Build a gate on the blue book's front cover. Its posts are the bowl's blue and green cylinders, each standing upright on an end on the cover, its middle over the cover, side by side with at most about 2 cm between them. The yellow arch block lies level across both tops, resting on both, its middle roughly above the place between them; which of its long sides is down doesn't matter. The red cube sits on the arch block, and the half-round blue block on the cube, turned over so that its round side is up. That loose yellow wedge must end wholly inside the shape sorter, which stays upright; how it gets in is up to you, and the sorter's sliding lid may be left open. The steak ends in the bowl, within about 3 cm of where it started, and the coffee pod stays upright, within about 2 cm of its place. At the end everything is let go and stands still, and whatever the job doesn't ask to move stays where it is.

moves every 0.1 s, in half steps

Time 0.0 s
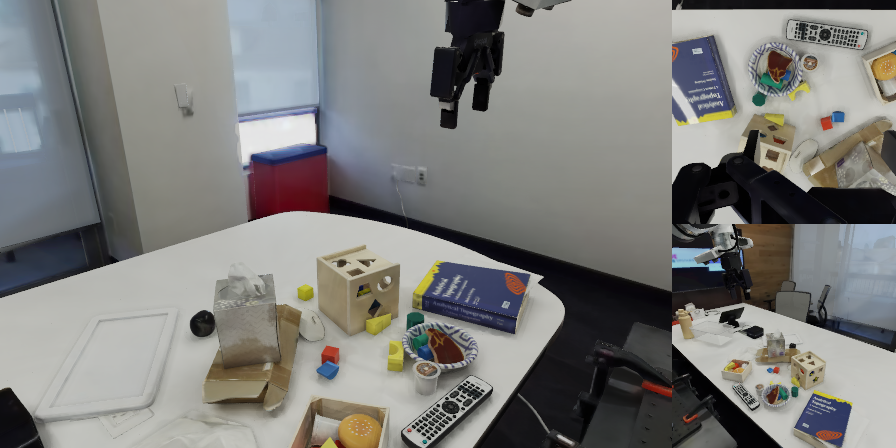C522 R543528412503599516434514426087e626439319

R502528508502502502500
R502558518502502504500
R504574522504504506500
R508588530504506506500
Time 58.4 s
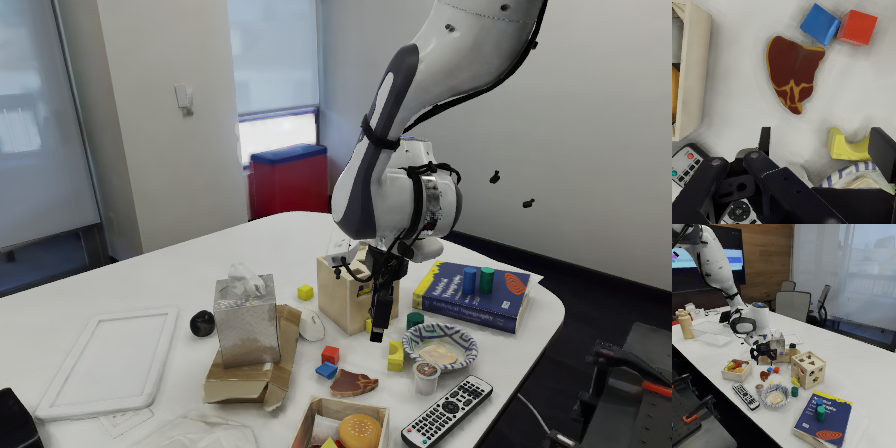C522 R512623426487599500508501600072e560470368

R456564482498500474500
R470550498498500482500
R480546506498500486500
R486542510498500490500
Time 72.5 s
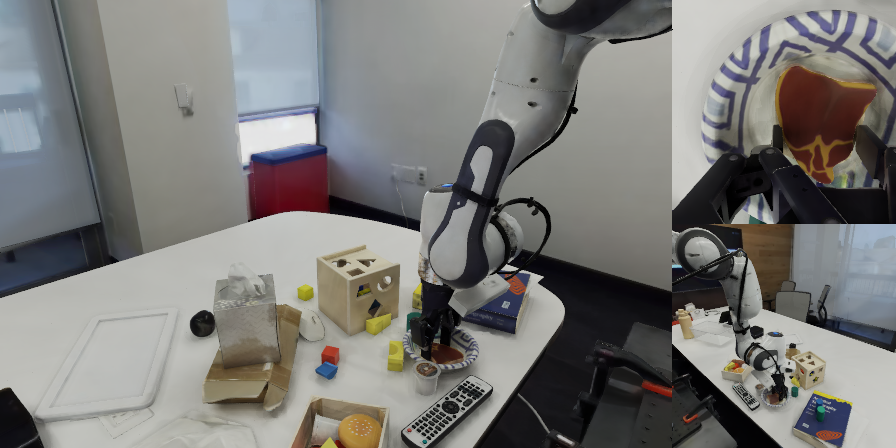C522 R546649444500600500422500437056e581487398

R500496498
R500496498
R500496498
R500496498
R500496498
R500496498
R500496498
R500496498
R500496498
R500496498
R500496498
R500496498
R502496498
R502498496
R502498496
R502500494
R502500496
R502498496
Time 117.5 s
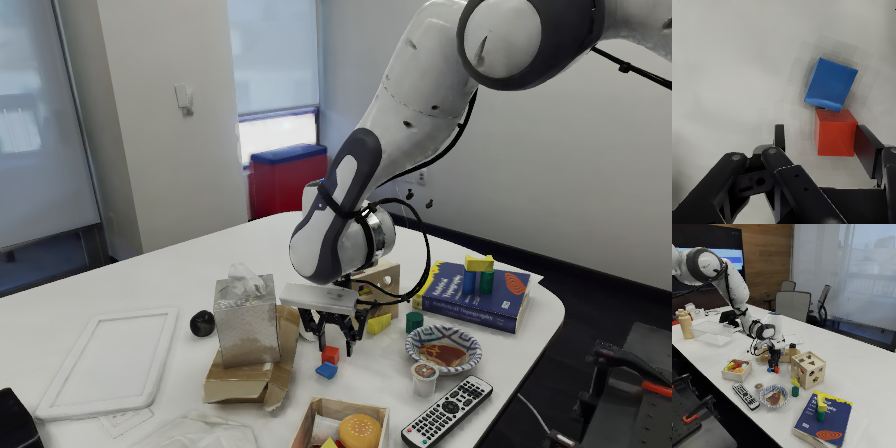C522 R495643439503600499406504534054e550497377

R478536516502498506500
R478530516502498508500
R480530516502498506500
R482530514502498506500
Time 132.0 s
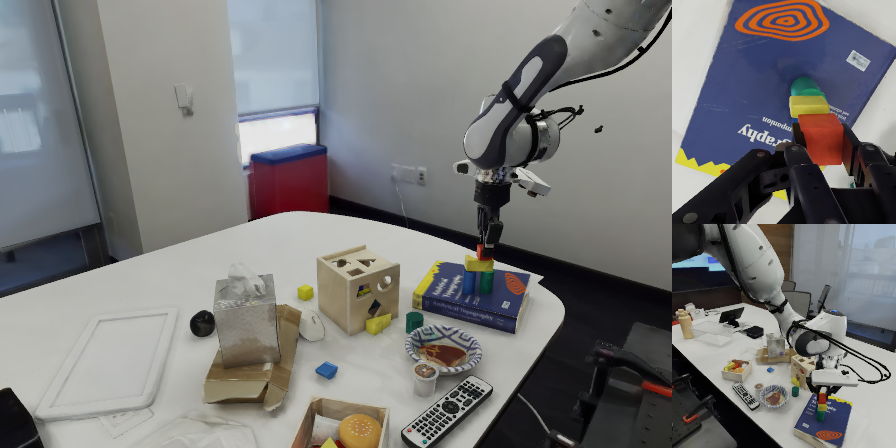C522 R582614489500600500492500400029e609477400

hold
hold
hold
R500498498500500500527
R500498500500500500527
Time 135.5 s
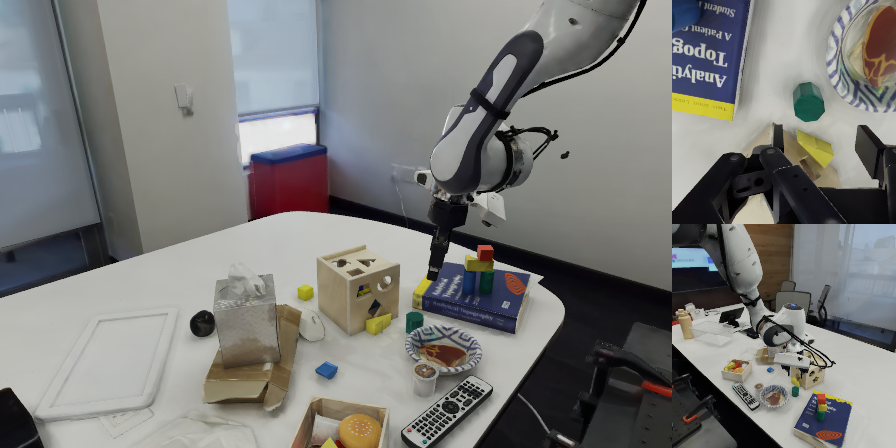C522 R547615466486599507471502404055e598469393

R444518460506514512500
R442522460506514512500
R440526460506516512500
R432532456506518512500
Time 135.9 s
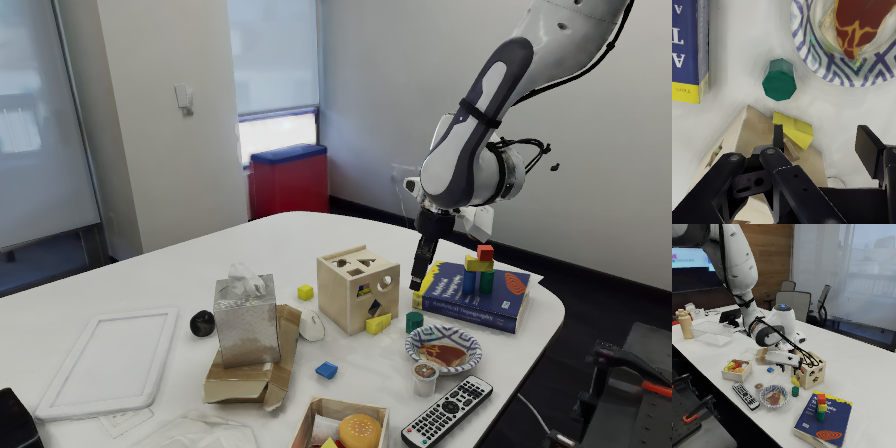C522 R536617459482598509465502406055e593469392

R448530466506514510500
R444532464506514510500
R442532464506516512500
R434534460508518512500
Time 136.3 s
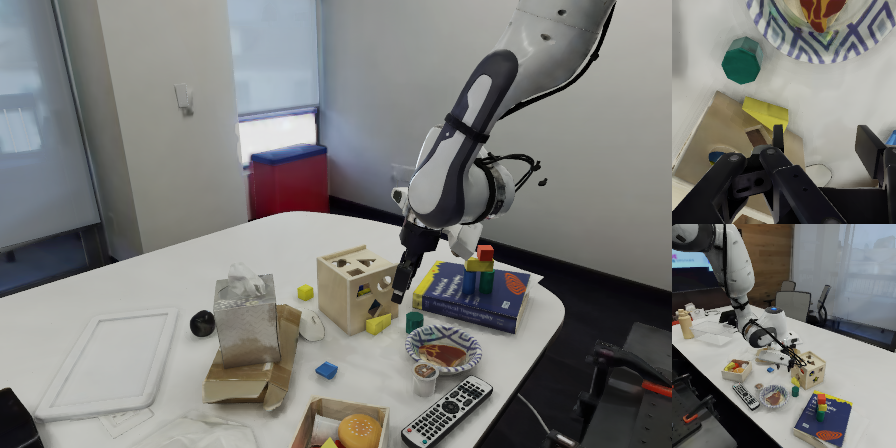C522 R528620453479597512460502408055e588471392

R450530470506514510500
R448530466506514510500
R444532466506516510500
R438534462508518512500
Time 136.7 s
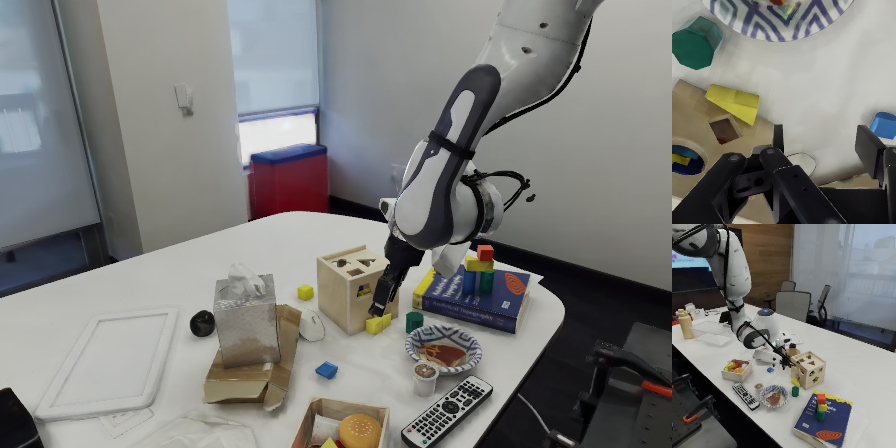C522 R517623446475596515454502411055e581474390

R452530470506516508500
R448532468506516508500
R446532468508516510500
R436534466508518512500
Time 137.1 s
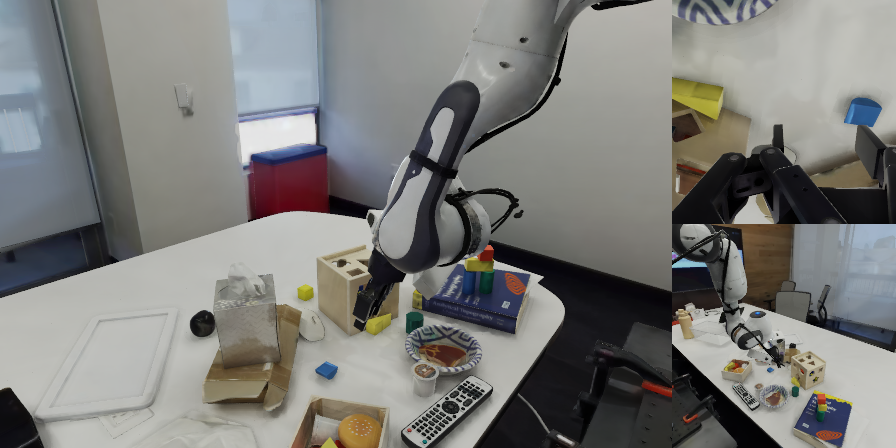C522 R508626439472594518449501414055e573477388

R452530476508514510500
R448534474506514508500
R450532480508516508500
R448532484508516510500
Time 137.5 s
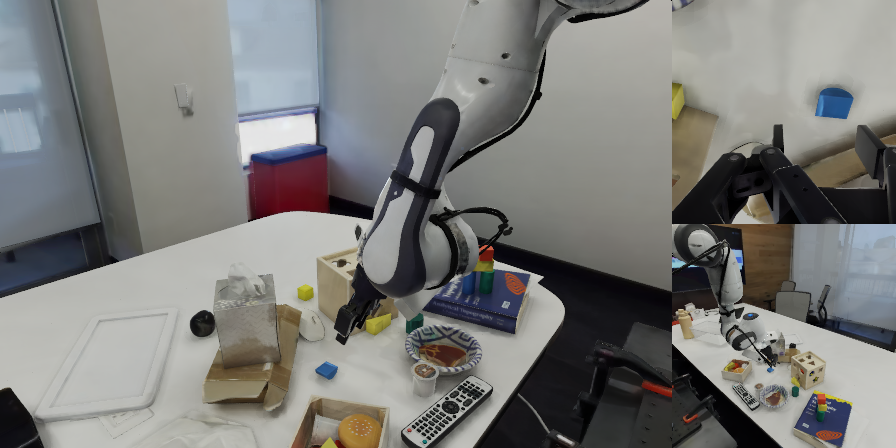C522 R500629433469593520444500417055e566480385

R450532484508514510500
R464528492506512508500
R478534502506510504500
R486534512506508504500
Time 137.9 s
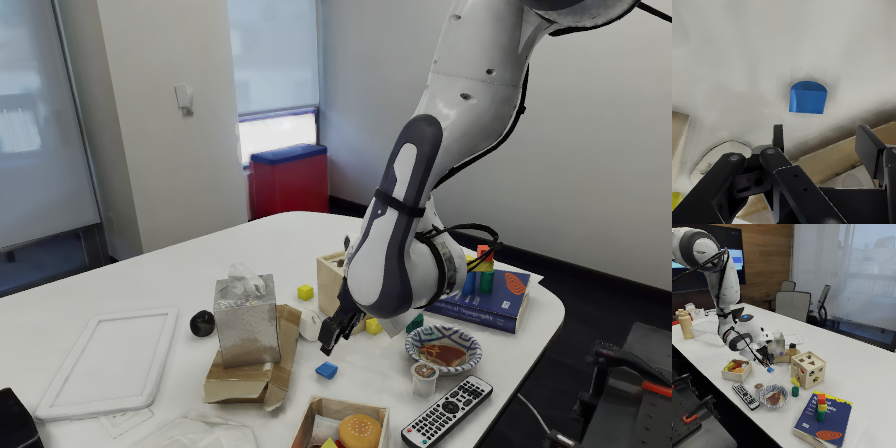C522 R494631429468592522442499419055e561484382

R490536514506508504500
R492536514506506504500
R492536512506506502500
R492534512506506502500
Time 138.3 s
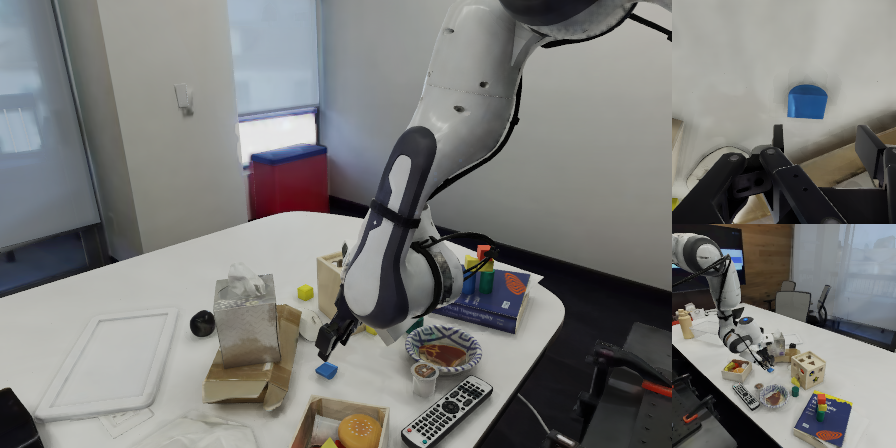C522 R493635429467592523441499419055e560487383

R490532510506506502500
R492530510506506504500
R496524512506506504500
R500520514506506502500
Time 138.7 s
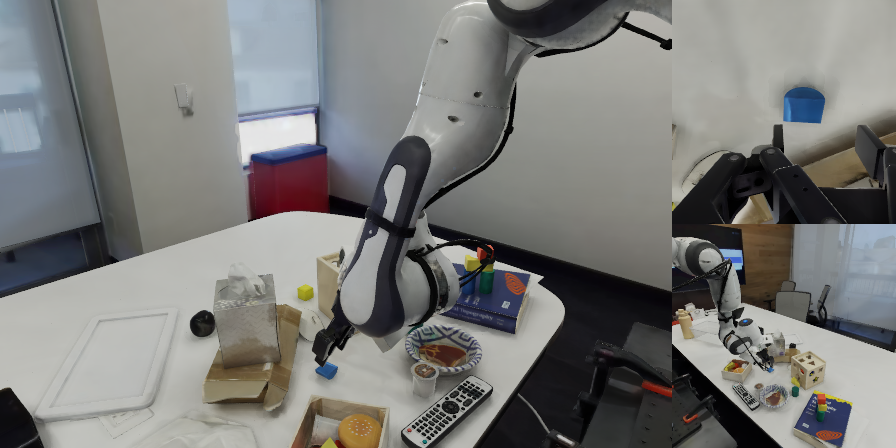C522 R492637429467591523441499420055e558489383

R500516512504506502500
R500512512504504502500
R502512512504504502500
R502514510504504502500
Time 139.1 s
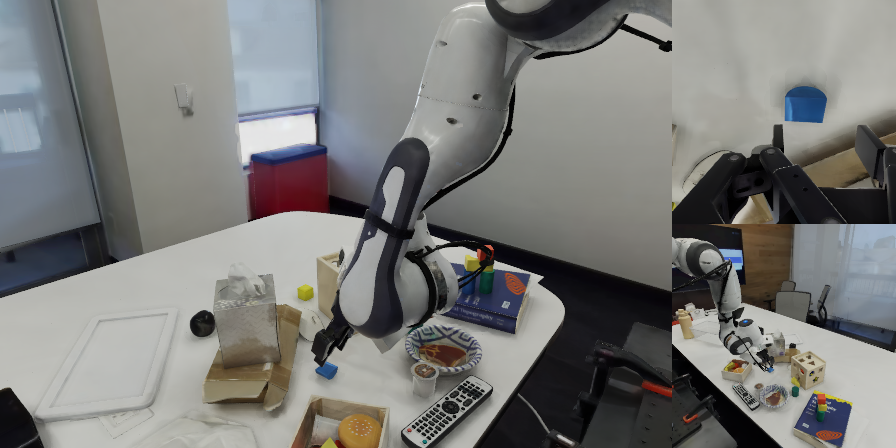C522 R492637429467591524440499420055e558490383

R504512508504504502500
R502510506
R500506504
hold
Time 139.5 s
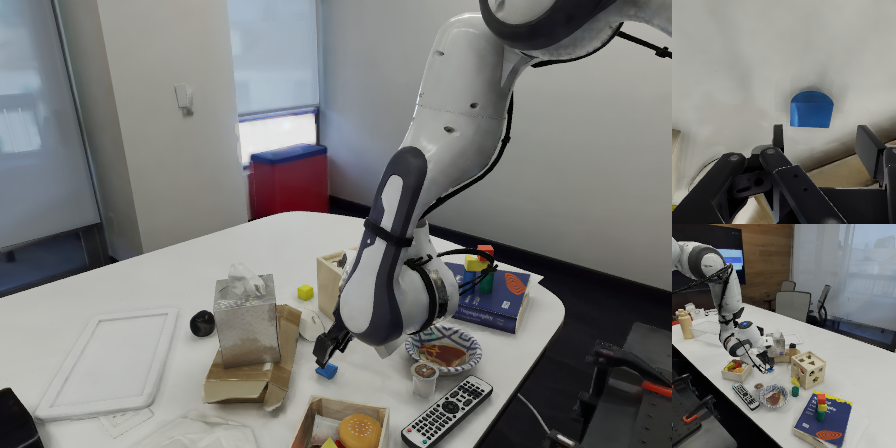C522 R492639430467591526438499421055e557492383

hold
R500496500
hold
hold
R502498498
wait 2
R502498498
R504498500
R504498500
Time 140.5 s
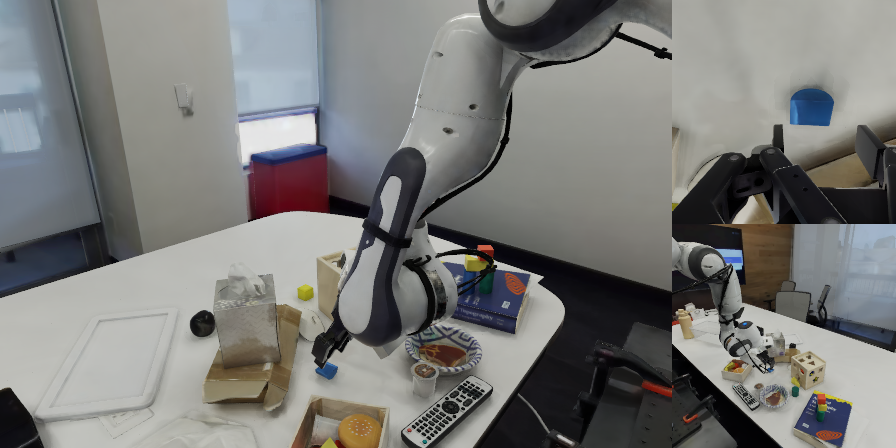C522 R492639430466591526438500421055e557492383

R502498500
R502498498
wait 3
R500512500
R500522500
R500532502
R498532502
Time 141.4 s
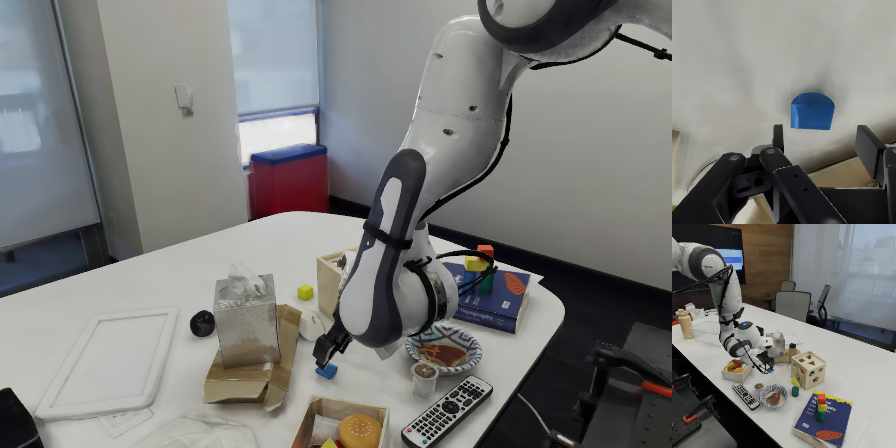C522 R492640430467591526439500421055e557493383

R496534506
R492534510502502500500
R490534512
R488534512
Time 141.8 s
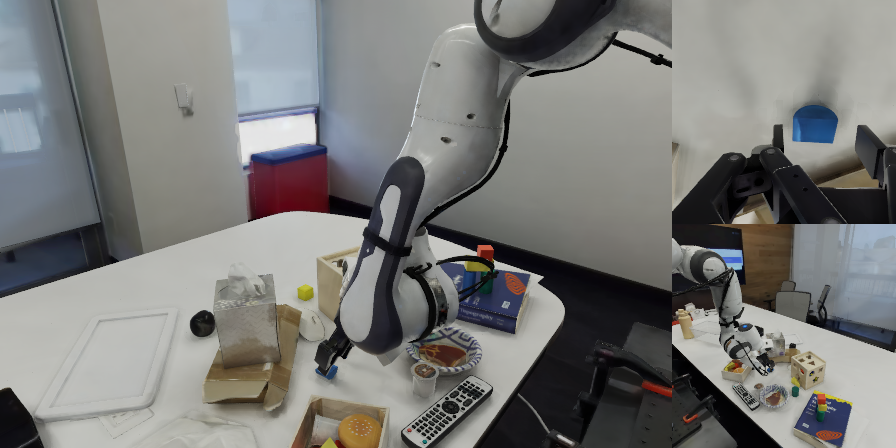C522 R493643430468591526438500421055e556495383

R486534510
R486534510
R488528510
R488522510
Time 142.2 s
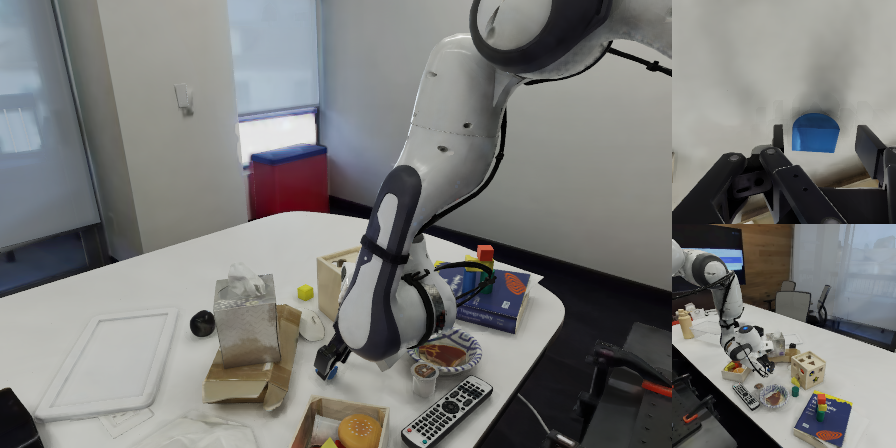C522 R493645430468591525438500421055e555497383

R490518510
R490514510
R490514510
R490514510
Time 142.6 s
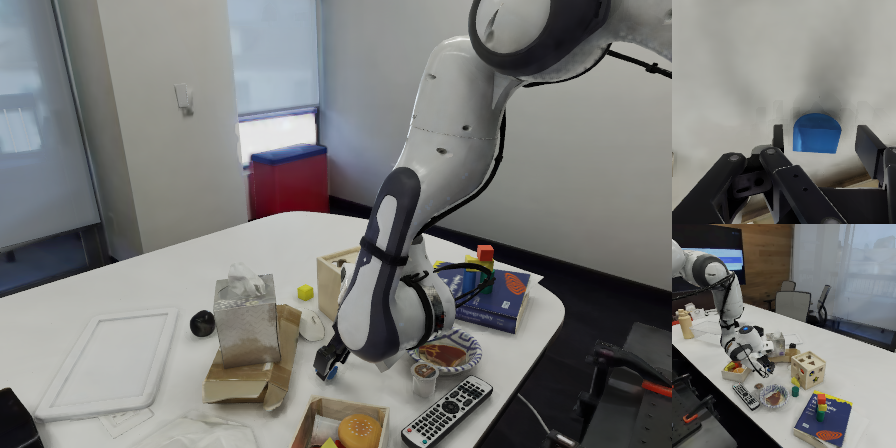C522 R492646430468591526438500421055e555498384

R492512508
R494510504
R496506502
hold
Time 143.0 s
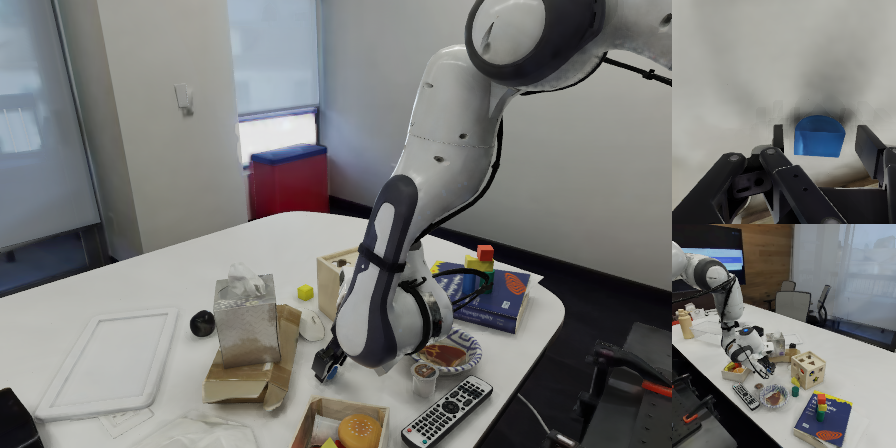C522 R491648431467591527438501421055e554500384

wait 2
R502496500
R502496498
R502496498
R502496498
R502496498
R502496498
R502496498
R502496498
R502498498
R502498498
R502496498
R502498498
R502498498
R502498498
R504498496
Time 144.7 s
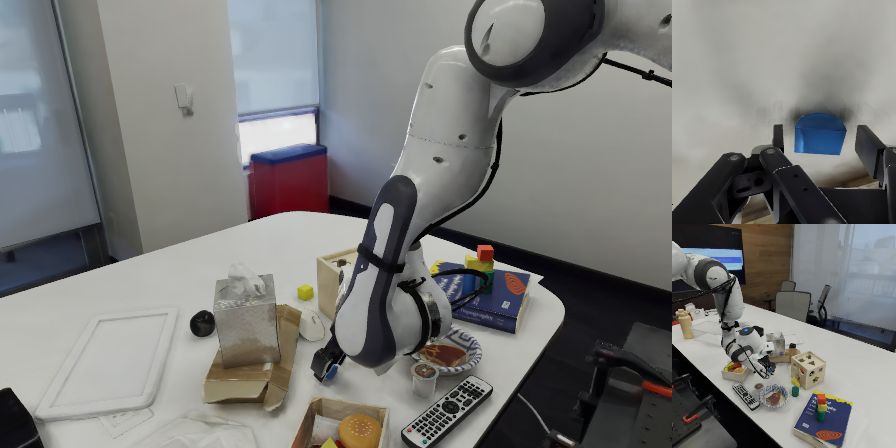C522 R491648431467591527438501422055e554500384

R504498496498502500460
R502500498498500500460
R502500498498500500460
R500500500498500500460
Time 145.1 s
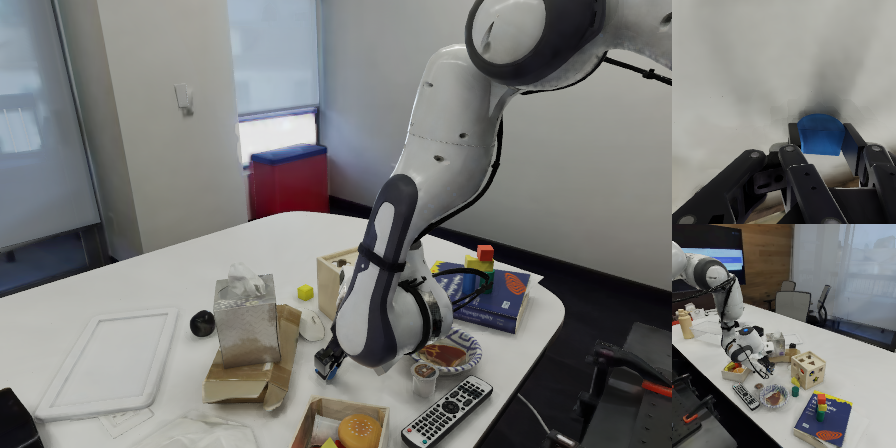C522 R491647431467591527438501422035e554500384

R500500500498500500465
R500502500498500500465
R500502500498500500465
hold
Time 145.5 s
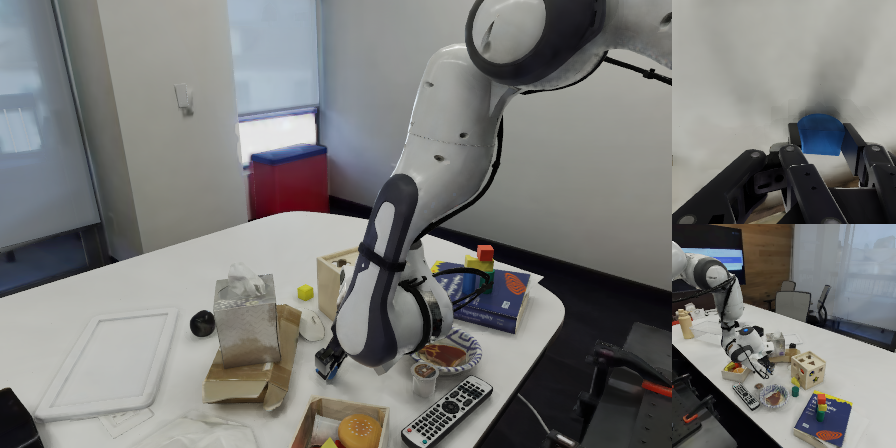C522 R491647431467591527437501422035e555500384

hold
hold
hold
R498468498
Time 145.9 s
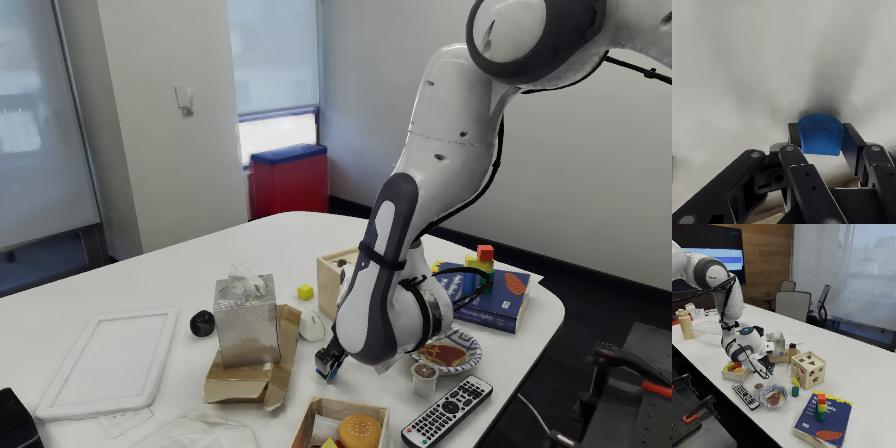C522 R491647431467591526437500422035e555499384

R498436498
R524420514496496490490
R550414528492492478490
R576424542488490468490
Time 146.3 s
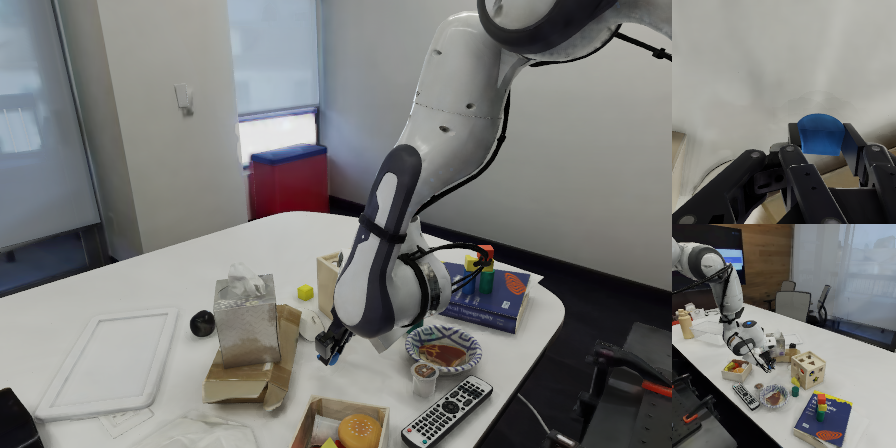C522 R494639434471593522438500421035e557491382

R588436550488486462490
R578450542492486464490
R572458538492484466490
R570464538492482464490
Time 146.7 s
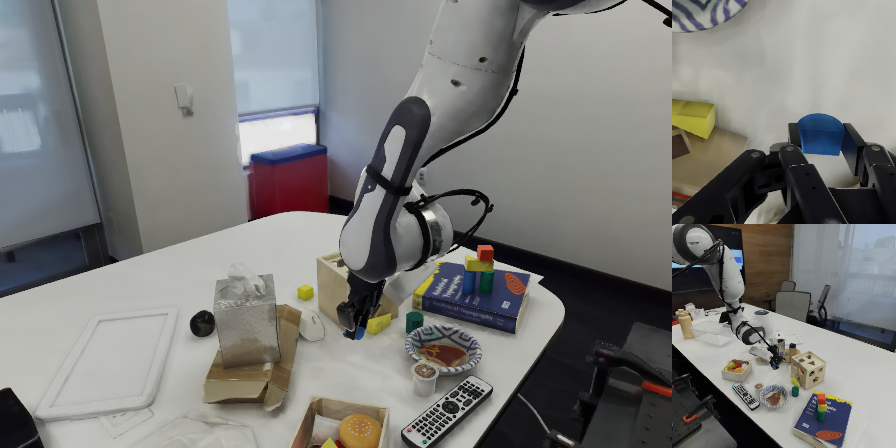C522 R505632440486598515441504419035e560481379

R560470538492482468490
R560466548492482468490
R558464556492480466490
R550466554494482470490
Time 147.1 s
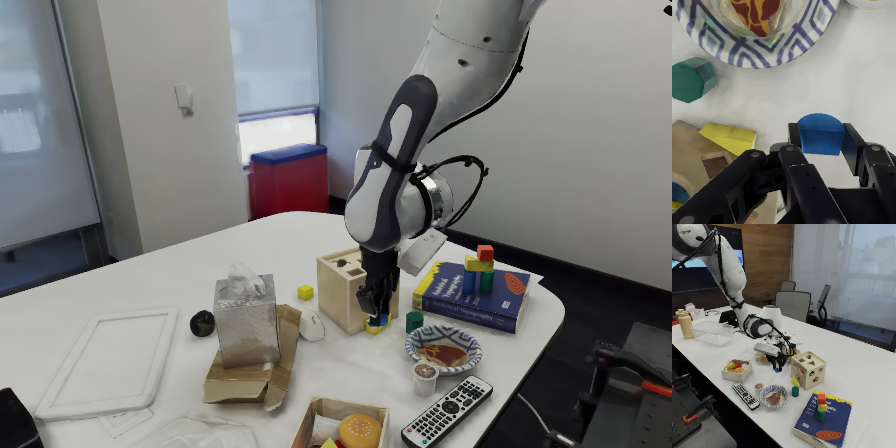C522 R519627445504600506447507415035e561477378

R550466558494482468490
R550466560492480466490
R544468556492480470490
R546468562492480468490
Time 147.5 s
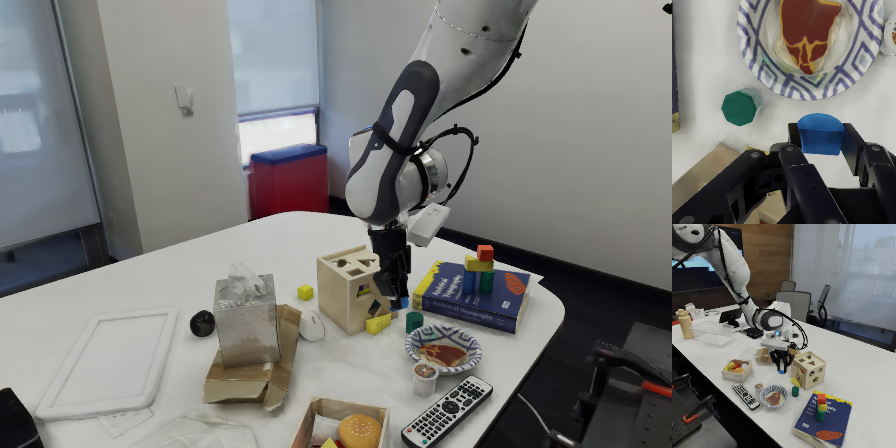C522 R529621451520598500453509412035e562476378

R550470566492480468490
R544476564494482470490
R544480568492480468490
R548484572492480466490
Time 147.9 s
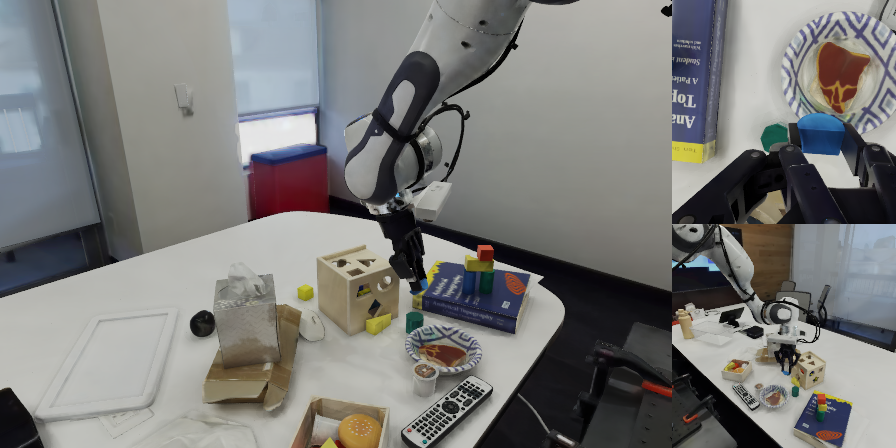C522 R540614456536593495460510409035e563478379

R540490570492480468490
R544490574492480468490
R546488576490480466490
R540490574490480470490
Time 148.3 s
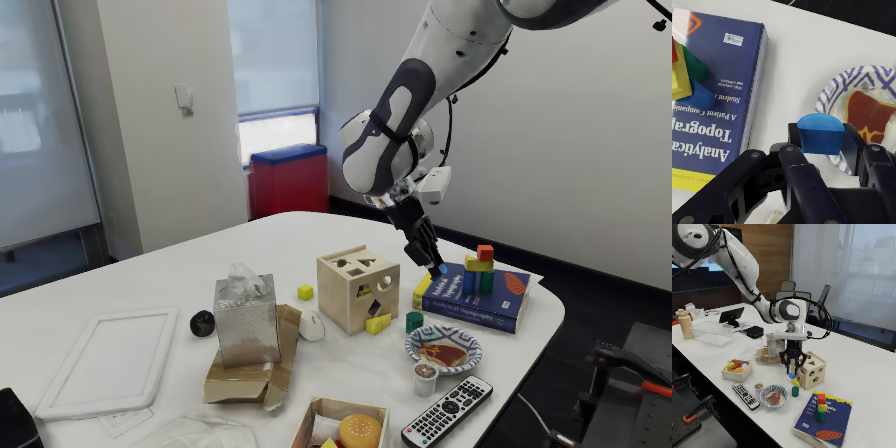C522 R551609462551585491466510406035e562482382

R542488578490480468490
R544486578490478466490
R538490574490478468490
R540490576490478468490
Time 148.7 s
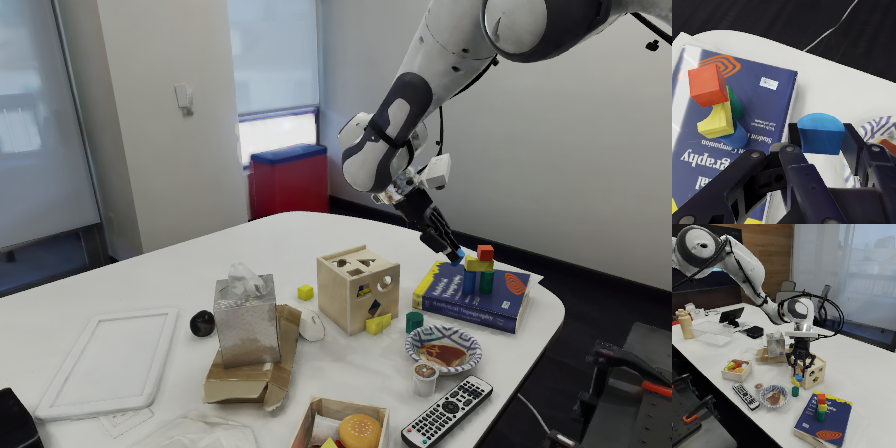C522 R560605469563576488472509404035e561488385

R542488576488478466490
R538490574490480470490
R538490576490480468490
R542488576488478468490
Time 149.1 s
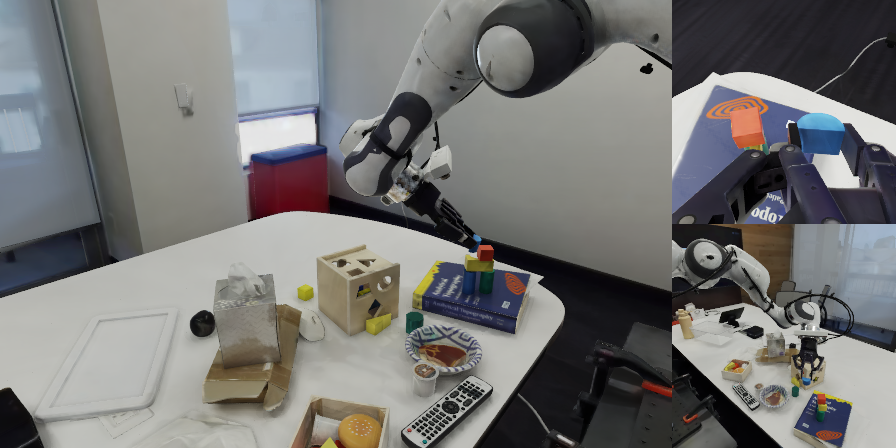C522 R572599476577563487479506402035e561498390

R536490572488478470490
R530494570490478470490
R524500564490480474490
R516502560492480476490
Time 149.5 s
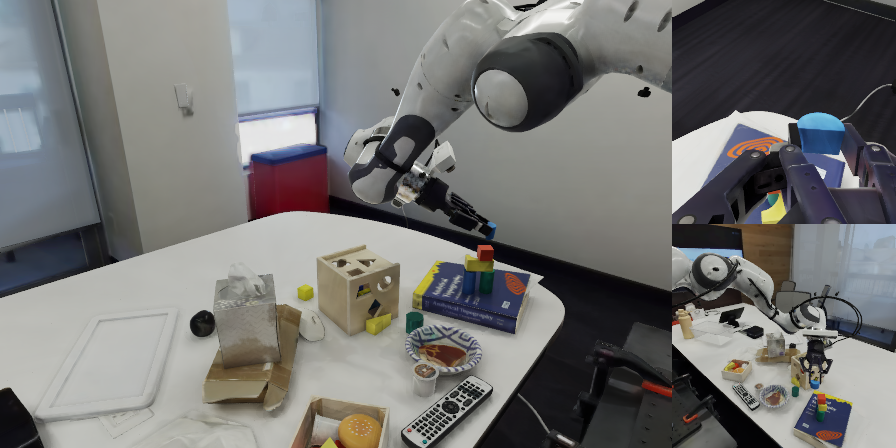C522 R581595482586550487484502401035e562506393

R510506554492482480490
R496510544494484486490
R484524536496486492490
R478532530498486496490
